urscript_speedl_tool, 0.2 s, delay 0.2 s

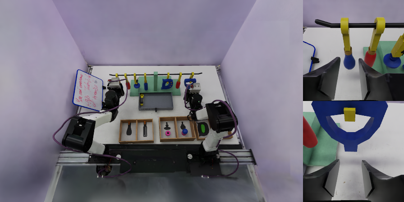R 266 875 603, -1 20 98, 100 0 1, 42. L -230 768 592, -2 4 100, 100 2 2, 36. Camera 950, -1 86 52, 100 1 0

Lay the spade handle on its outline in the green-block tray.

speedl(in_tool([0.000, 0.000, 0.000, 0.00, 0.00, 0.00]), a=5) # right
rq_move(132) # right
speedl(in_tool([0.000, 0.000, 0.000, -0.01, 0.00, -0.02]), a=5) # left
rq_move(150) # left
